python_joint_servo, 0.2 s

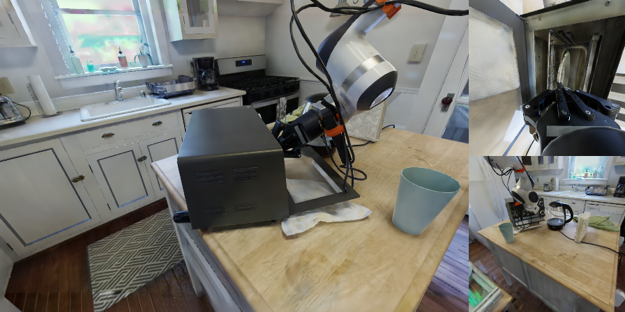R joints -36 28 34 -121 81 142 -45, 648 98 115, 45 74 -50, 27 42 87, 3. Camera 306 465 380, 71 -53 -47, -63 -78 -6
arm.servo_j([-0.625, 0.493, 0.588, -2.106, 1.408, 2.470, -0.785])
arm.gripper.move(0.003)

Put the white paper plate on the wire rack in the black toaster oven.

arm.servo_j([-0.628, 0.484, 0.588, -2.113, 1.405, 2.465, -0.781])
arm.gripper.move(0.002)
